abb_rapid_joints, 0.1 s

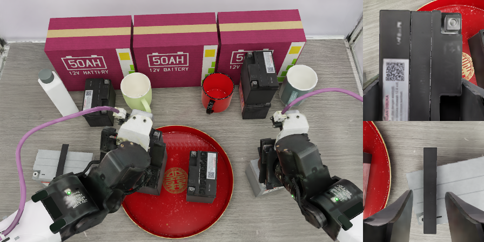R joints 29 58 40 -27 14 18, 258 -196 135, 71 12 -69, 12 -99 -4, 33. L joints -51 69 52 -26 -29 -21, 259 100 181, 78 -20 -59, -27 -96 -4, 71. Camera 1 0 858, 45 1 -89, 0 -100 -1
T_ROB_R: MoveAbsJ [28.6,58.3,40.1,-27.2,14.2,17.6], vmax, fine, tool0;
T_ROB_R: g_MoveTo 33.1;
T_ROB_L: MoveAbsJ [-51.3,69.0,52.1,-25.7,-29.3,-20.8], vmax, fine, tool0;
T_ROB_L: g_MoveTo 70.5;

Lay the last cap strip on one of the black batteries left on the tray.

T_ROB_R: MoveAbsJ [28.6,61.8,40.3,-27.1,14.5,17.4], vmax, fine, tool0;
T_ROB_R: g_MoveTo 34.5;
T_ROB_L: MoveAbsJ [-51.3,69.3,52.0,-23.1,-28.7,-20.9], vmax, fine, tool0;
T_ROB_L: g_MoveTo 54.1;
